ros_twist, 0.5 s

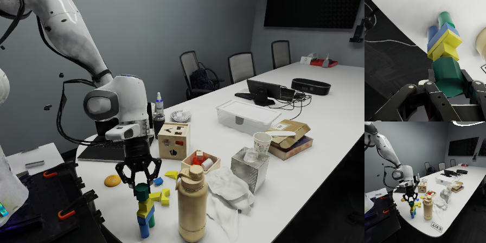R 332 -185 174, -17 -32 -93, 90 -44 -1, 39. Camera 118 -644 648, 57 69 -44, 77 -64 -1

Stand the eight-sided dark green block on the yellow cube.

twist: {linear: {x: -0.004, y: -0.005, z: -0.003}, angular: {x: 0.00, y: 0.00, z: 0.00}}
gripper: {position: 0.000}
